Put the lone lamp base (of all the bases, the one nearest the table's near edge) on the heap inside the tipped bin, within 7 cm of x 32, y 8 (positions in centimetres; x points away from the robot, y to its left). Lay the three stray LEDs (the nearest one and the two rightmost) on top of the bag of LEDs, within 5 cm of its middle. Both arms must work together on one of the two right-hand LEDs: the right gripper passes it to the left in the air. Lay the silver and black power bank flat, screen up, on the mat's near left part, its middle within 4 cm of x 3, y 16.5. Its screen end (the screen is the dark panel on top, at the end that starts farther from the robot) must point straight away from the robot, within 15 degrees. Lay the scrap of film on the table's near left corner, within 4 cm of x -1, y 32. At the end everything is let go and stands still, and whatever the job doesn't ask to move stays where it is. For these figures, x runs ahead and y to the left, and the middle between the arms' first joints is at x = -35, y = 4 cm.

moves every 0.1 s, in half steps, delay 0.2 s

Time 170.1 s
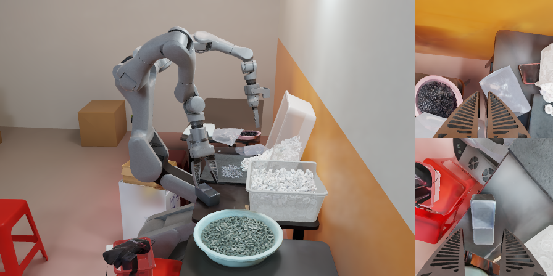C520 R500692620517594470587500549083e473548597 L573676782516598492498492400017e492551796

R502530502498498500500
R502530502
R500528500e514532497
R500526500e510530495
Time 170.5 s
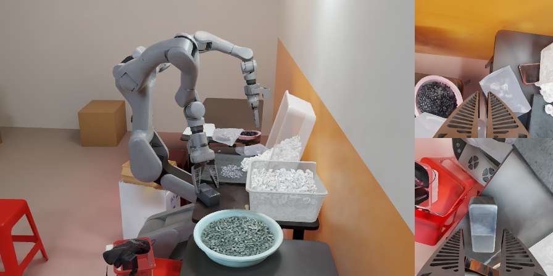C520 R500697620517594470587500550083e476554598 L573676782516598492498492400017e492551796

R500522500
R502516502
R504508502
R504502502
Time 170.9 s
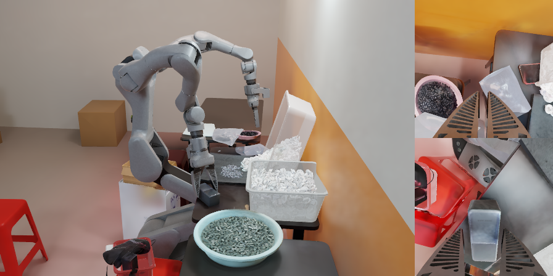C520 R500701620516594470587501549083e478558597 L573676782516598492498492400017e492551796

R506500501500498498492
R506500501500498498492
R502500500500500500484
R500500500500500500484
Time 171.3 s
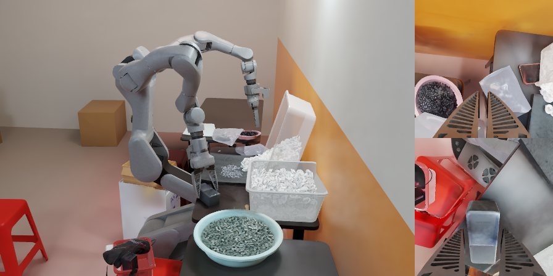C520 R500702620517594470587500550075e478559597 L573676782516598492498492400017e492551796

R500500500500500500484
R500500500500500500484
R500500500500500500492
R500500500500500500492
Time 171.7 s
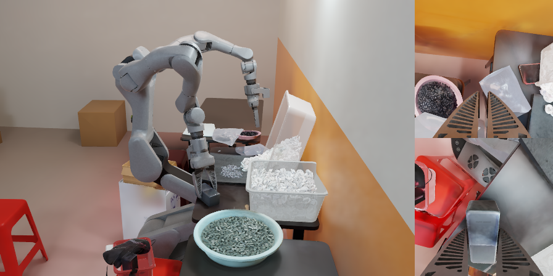C520 R500702620517594470587500550065e478559597 L573676782516598492498492400017e492551796

R496488500500500500492
R490478501
R492482501
R494480499
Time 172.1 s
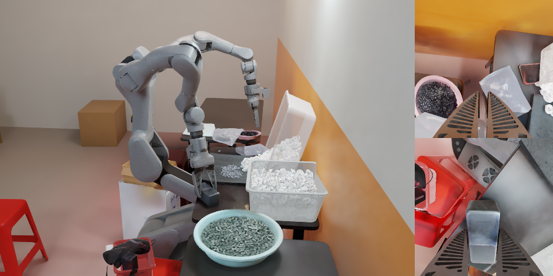C520 R499700621517594470586500550065e478557597 L573676782516598492498492400017e492551796

R492474499
R494480499
R494478499
R492472499
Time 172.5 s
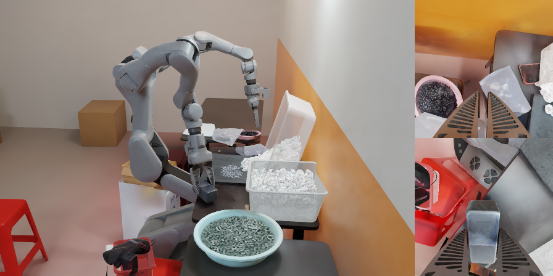C520 R498696621517594470586500550065e475554597 L573676782516598492498492400017e492551796

R494480497
R494480499
R490476499
R492480499
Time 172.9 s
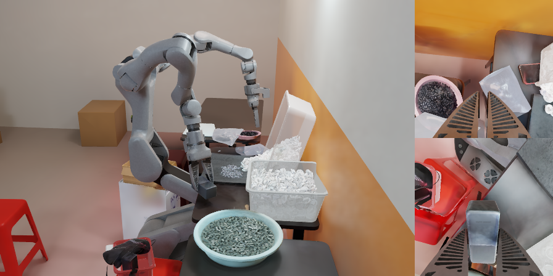C520 R496692621517594470586500550065e473550596 L573676782516598492498492400017e492551796

R492480501
R486476499
R490482501e486472505
R492480501e484472506
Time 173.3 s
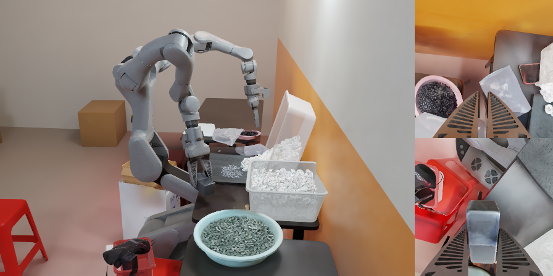C520 R495688621517594470586500550065e471547596 L573676782516598492498492400017e492551796

R492476499
R492484497
R494494497
R496498498
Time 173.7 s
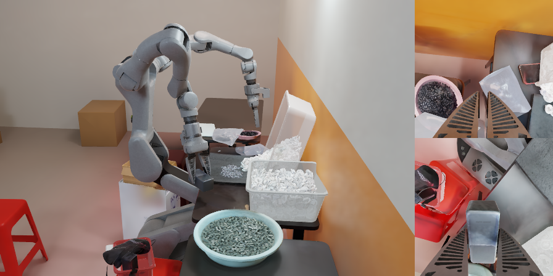C520 R494684622518594470586500551065e468543597 L573676782516598492498492400017e492551796

R496500496
R496500498
R496500498
hold
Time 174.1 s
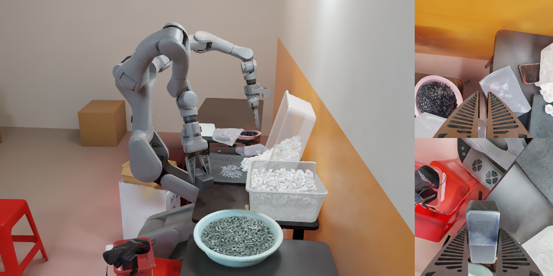C520 R493684622517594470586500550065e468543597 L573676782516598492498492400017e492551796

hold
hold
R513500507500496500490e505498506
R550502533500486500490e527502525
R596506579498470498490e556508553
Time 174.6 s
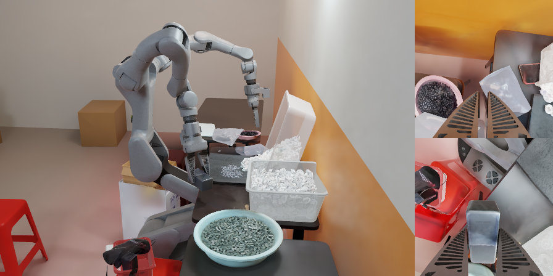C520 R495684622517594470586501552065e472543600 L573676782516598492498492400017e492551796

R621512629498454500490e582522580
R616520675498442504490e591536602
R598522721498436504490e592552619
R566520755498432504490e586570632
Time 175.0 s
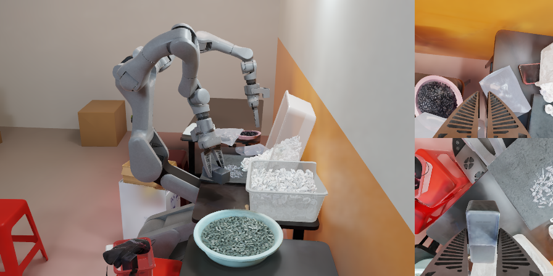C520 R517684646526593475568500573065e481547612 L573676782516598492498492400017e492551796

R527516769499432506490e570580634
R496508758500440504490e549582626
R474498724502450502490e531576609
R465494670502464502490e517562585
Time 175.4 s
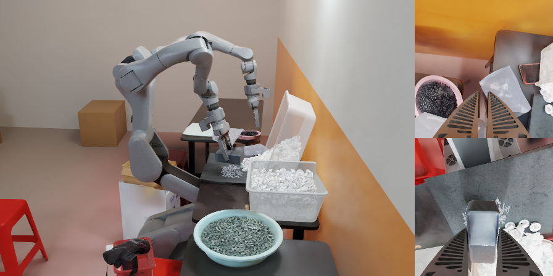C520 R528684699534593489528501596064e495559635 L573676782516598492498492400017e492551796

R472496603502478502490e507540552
R486502544500490502490e502518522
R495502513
R499498508
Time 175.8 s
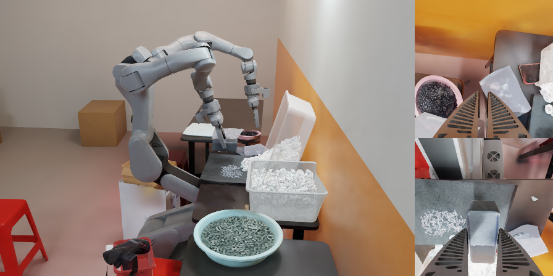C520 R523683722534594495511501599064e498568648 L573676782516598492498492400017e492551796

R497498508
R497498508
R498500504
hold
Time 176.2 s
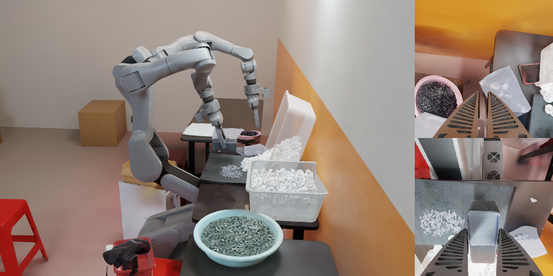C520 R523683723534594496511501599064e498569649 L573676782516598492498492400017e492551796

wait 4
R500512502
R500524502
R502522498
R503524494e499498508
R504528496e499500510
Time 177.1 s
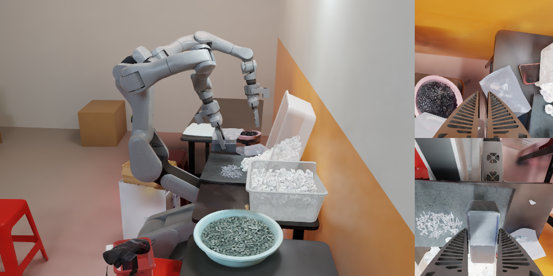C520 R522686723534594496510501600064e498570650 L573676782516598492498492400017e492551796

R503522494
R504522496
R504530496
R504524496
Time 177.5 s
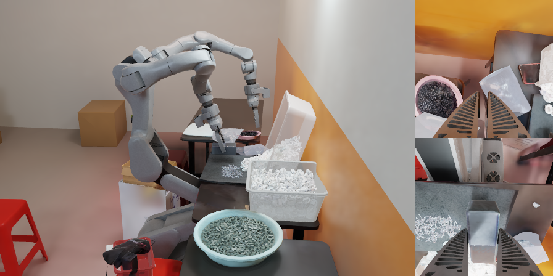C520 R523691723534594496510500600064e498571652 L573676782516598492498492400017e492551796

R504524496
R506528495
R504522496
R502512498
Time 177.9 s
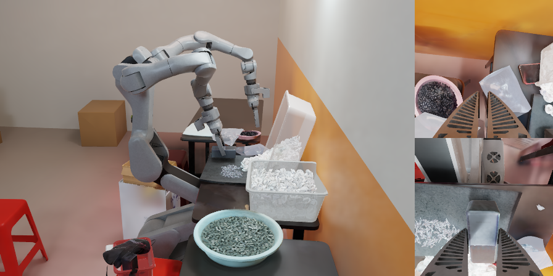C520 R523695723534594496510500600064e498574652 L573676782516598492498492400017e492551796

R504510496
R506510495
R506508495
R506506495500502500525
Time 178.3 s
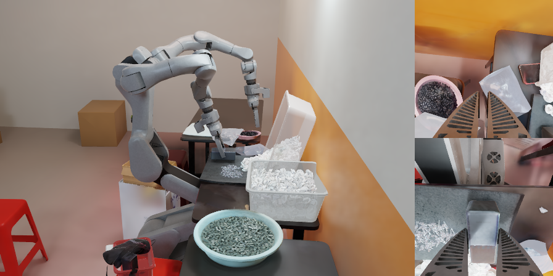C520 R522697724534594496510500599064e499575653 L573676782516598492498492400017e492551796

R505506493500502500525
R503506494500502500517
R503504494e501510494
R503504494
